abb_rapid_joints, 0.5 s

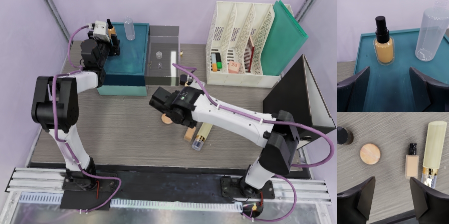R joints 60 98 84 -67 38 81, 234 -44 145, 59 -19 -79, -38 -92 -7, 58. L joints -2 111 66 45 4 3, 573 282 199, 99 -10 1, -10 -99 -4, 61. Camera -128 7 834, 48 1 -88, 4 -100 1
T_ROB_R: MoveAbsJ [60.4,98.3,84.2,-66.5,37.5,81.3], vmax, fine, tool0;
T_ROB_R: g_MoveTo 58.3;
T_ROB_L: MoveAbsJ [-1.6,110.6,65.8,45.4,4.4,2.8], vmax, fine, tool0;
T_ROB_L: g_MoveTo 61.4;

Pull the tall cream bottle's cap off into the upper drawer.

T_ROB_R: MoveAbsJ [71.6,92.0,70.1,-75.0,44.0,103.5], vmax, fine, tool0;
T_ROB_R: g_MoveTo 58.8;
T_ROB_L: MoveAbsJ [-1.0,109.3,66.0,45.3,5.0,3.8], vmax, fine, tool0;
T_ROB_L: g_MoveTo 61.9;
